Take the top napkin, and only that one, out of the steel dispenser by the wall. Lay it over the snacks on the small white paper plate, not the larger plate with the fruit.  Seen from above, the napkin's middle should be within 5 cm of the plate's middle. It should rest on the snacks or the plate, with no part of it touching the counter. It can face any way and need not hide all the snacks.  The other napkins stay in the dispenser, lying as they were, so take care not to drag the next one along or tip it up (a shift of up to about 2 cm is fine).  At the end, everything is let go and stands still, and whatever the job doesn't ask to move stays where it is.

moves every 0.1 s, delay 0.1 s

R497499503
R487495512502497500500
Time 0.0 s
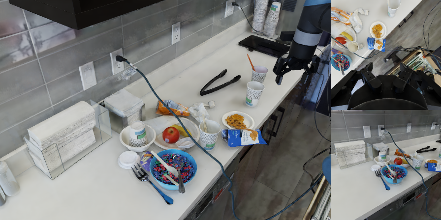C537 R611628457499600502599500511085

R472491525504493501500
R455488537506489502500
R438489546508487502500
R420491550509485502500
R402496551511483503500
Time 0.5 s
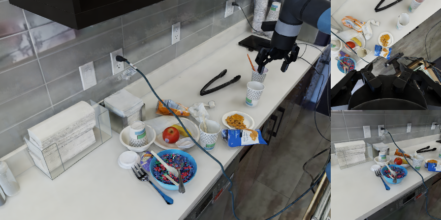C537 R589623474496599512596501527085

R386503546511481504500
R373512537512480505500
R364521525511480505500
R360530511511481506500
R361539496510481506500
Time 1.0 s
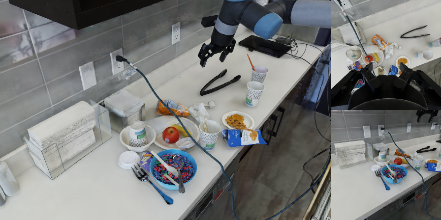C537 R538627489483595526586501552085

R369545482509482507500
R381548471508484506500
R398547465507486506500
R417543465506489505500
R440535470504491504500
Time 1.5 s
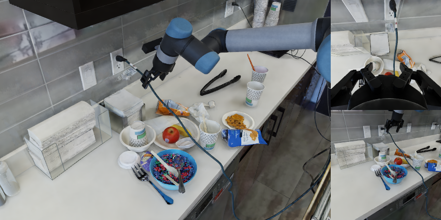C537 R484646480466588532570501572085

R464523480503495502500
R485512490
R496505497
R500503499
R500503499
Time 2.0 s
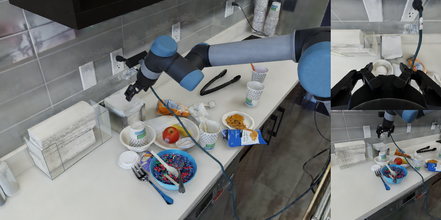C537 R471652474462586533565500576085

R500504499
R500504499
R501503499
hold
hold
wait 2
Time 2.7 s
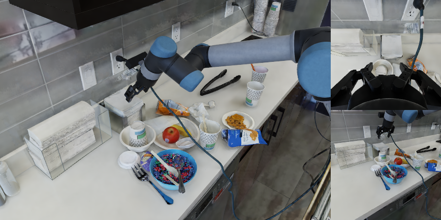C537 R471653474462586533565500576085

R498501502
R492502507499500499500
R484505514498500498500
R476508522497499497500
R472512528497499496500
R470515532497500495500
R471518534496500495500
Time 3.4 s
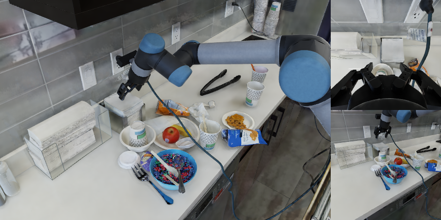C537 R461657482466589529564499577085

R473520535496500495500
R478522534496500495500
R483524531496500495500
R488524528496500496500
R493523524496500496500
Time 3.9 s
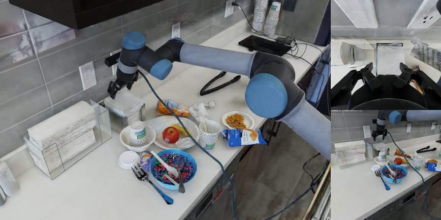C537 R451667496473593523564499577085

R497520519497500497500
R499516514497500497500
R500510509
R501505506
R501502503
